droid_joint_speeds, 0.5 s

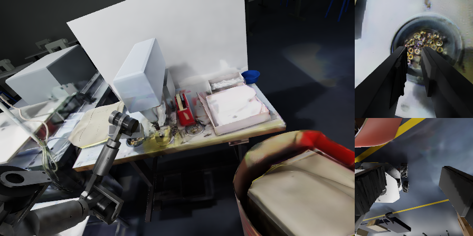R joints 147 -62 -57 -105 21 149 -1, 501 -442 17, -21 2 -98, 0 -100 -2, 72. L joints 29 67 -102 -93 13 106 -30, 696 648 32, 31 46 -83, 50 -82 -26, 18. Base. Head 30 44. Camera 329 20 590, 61 50 -62, 42 -86 -28

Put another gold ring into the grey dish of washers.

[0.00, 0.00, 0.00, 0.00, 0.00, 0.00, 0.00, 0.00, 0.04, 0.05, 0.00, 0.07, 0.02, -0.11, -0.05, 0.78, 0.000, 0.000, 0.000, 0.00, 0.00]
